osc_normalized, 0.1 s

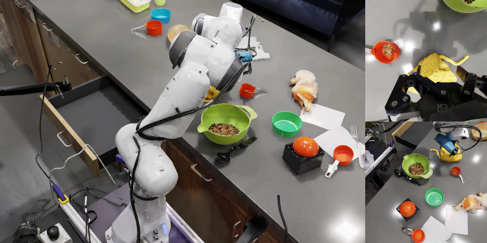R 580 296 93, -14 2 -99, -95 29 14, 88. Camera -421 -673 1138, 47 56 -68, 77 -64 0

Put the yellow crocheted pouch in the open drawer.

[0.001, 0.001, -0.049, 0.000, 0.000, 0.000, -0.99]
